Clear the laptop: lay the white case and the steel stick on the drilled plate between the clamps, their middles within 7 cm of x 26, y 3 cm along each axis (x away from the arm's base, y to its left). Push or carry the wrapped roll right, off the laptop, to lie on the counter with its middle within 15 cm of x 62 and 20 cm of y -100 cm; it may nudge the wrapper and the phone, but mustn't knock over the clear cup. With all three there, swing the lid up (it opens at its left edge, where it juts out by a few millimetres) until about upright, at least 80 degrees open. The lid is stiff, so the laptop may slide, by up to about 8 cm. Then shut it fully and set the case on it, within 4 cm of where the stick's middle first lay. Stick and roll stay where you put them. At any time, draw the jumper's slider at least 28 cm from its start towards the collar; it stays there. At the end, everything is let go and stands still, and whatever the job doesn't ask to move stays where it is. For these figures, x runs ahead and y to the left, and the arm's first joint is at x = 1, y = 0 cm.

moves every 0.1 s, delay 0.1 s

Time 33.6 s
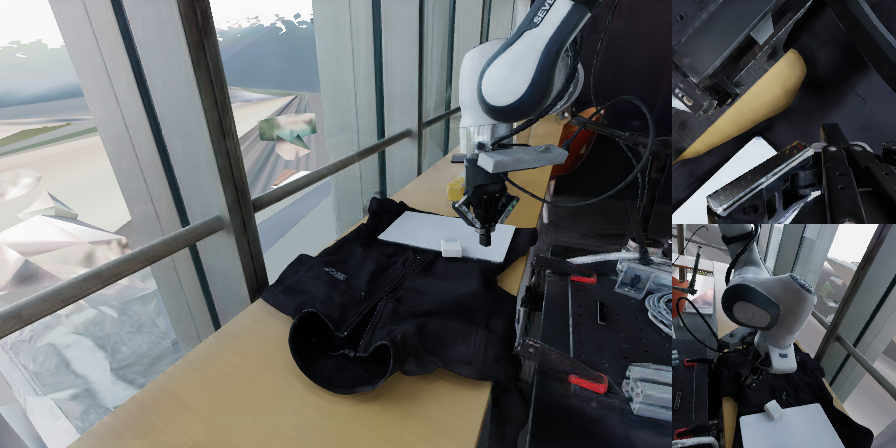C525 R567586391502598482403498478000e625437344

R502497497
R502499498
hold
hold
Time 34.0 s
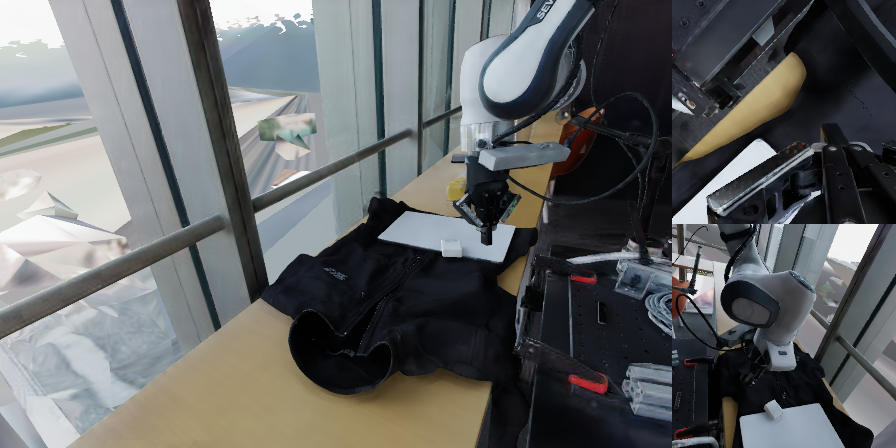C525 R567585390503598482402499478000e625437343

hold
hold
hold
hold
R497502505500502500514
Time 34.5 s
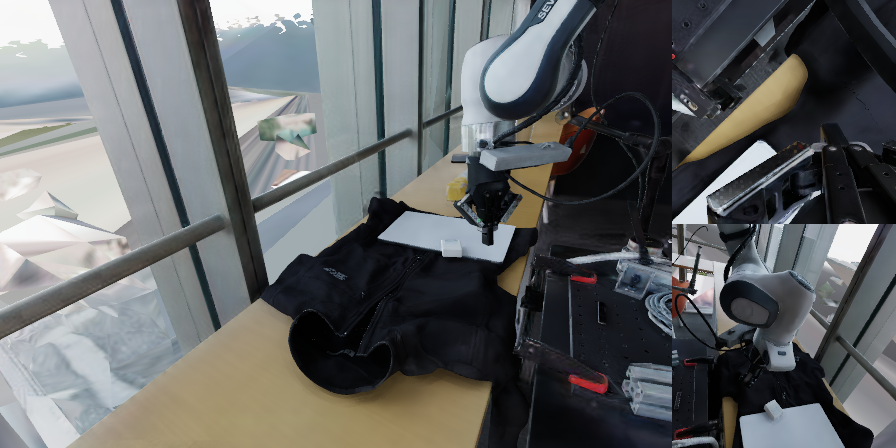C525 R567585390503598482402499478000e626437343

R496503510501505500507
R491506524501512500524
R485510537501518499516
R480515548501523499540
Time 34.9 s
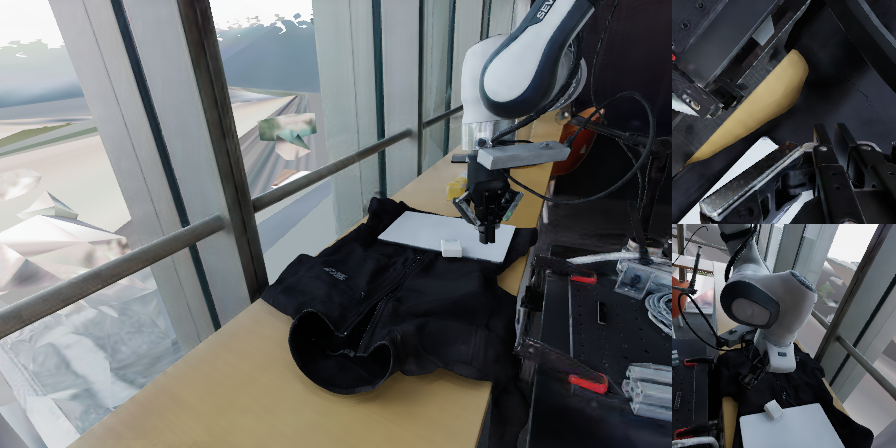C525 R567585393502599483401499485015e625437344

R477521554501525499530
R477523550500523498535
R478523544500521498526
R482520533499515498521
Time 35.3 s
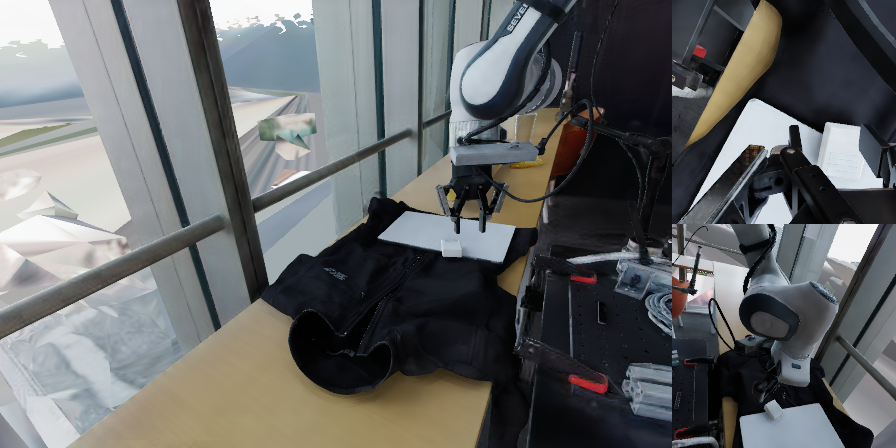C525 R564586407499599486400500509052e622441350

R485516523499511499512
R489512514499506499500
R492510508499503499500
R495508505
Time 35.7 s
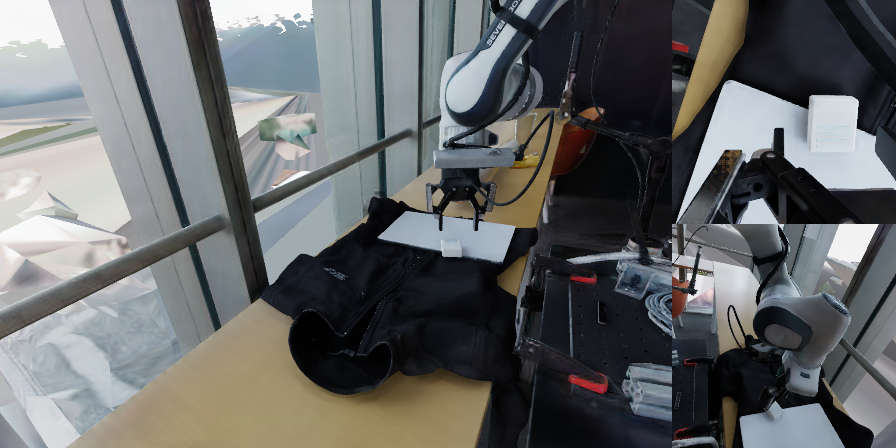C525 R561589413498599486402500520068e618445354

R496508504
R497508504
R497508504
R497507503
